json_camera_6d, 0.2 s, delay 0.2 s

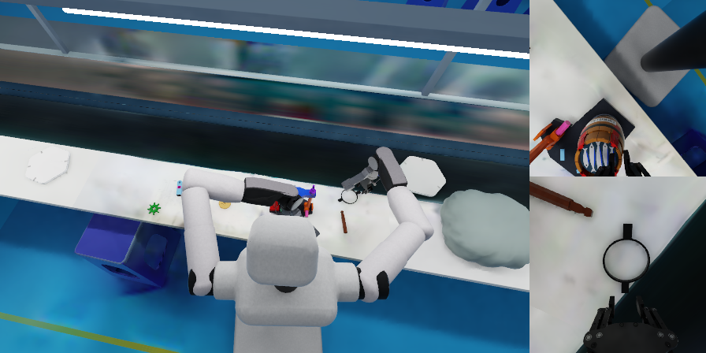R 470 58 1370, 2 48 88, -39 -81 45, 34. L 97 201 1235, 4 47 88, -75 60 -28, 14. Camera 1297, -2 -47 -88
{"right": {"position": [0.470, 0.058, 1.370], "rotation": [-0.921, 0.354, -0.166, -0.390, -0.806, 0.446], "gripper": 0.034}, "left": {"position": [0.097, 0.201, 1.235], "rotation": [0.662, 0.650, -0.374, -0.749, 0.599, -0.285], "gripper": 0.014}}

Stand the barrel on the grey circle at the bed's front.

{"right": {"position": [0.470, 0.058, 1.370], "rotation": [-0.921, 0.354, -0.166, -0.390, -0.806, 0.446], "gripper": 0.032}, "left": {"position": [0.104, 0.204, 1.216], "rotation": [0.662, 0.650, -0.373, -0.748, 0.598, -0.287], "gripper": 0.013}}
